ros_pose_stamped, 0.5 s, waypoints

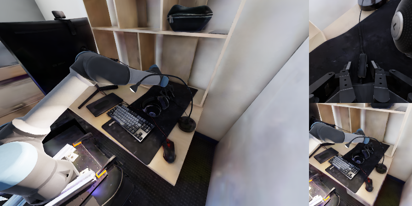R 808 -132 36, -13 -73 -67, -83 45 -33, 36. Camera 170 -418 554, 61 44 -65, 58 -81 0
pose: {position: {x: 0.8075, y: -0.1324, z: 0.0365}, orientation: {x: 0.413, y: -0.815, z: 0.325, w: 0.243}}
gripper: {position: 0.0359}

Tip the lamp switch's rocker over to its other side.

pose: {position: {x: 0.8069, y: -0.1324, z: 0.0358}, orientation: {x: 0.413, y: -0.815, z: 0.324, w: 0.244}}
gripper: {position: 0.0000}
